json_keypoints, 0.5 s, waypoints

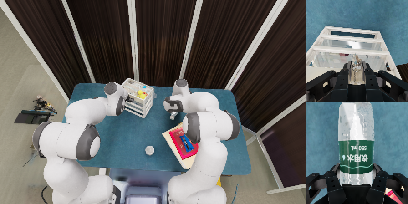R 613 -231 94, 12 -4 -99, -35 -94 0, 55. L 589 122 203, 40 -15 -91, 34 94 0, 18. Camera -92 -38 1229, 54 -1 -84, 1 -100 2
{"right": {"points": [598.5, -226.2, 213.0, 625.8, -196.1, 94.0, 599.8, -266.7, 94.0]}, "left": {"points": [541.2, 139.9, 311.6, 595.4, 139.9, 202.8, 582.3, 104.1, 202.9]}}

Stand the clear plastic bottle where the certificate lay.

{"right": {"points": [601.5, -223.2, 236.2, 615.8, -208.1, 116.7, 603.3, -240.8, 116.2]}, "left": {"points": [540.5, 139.6, 311.7, 598.8, 151.4, 203.0, 577.4, 93.3, 202.8]}}
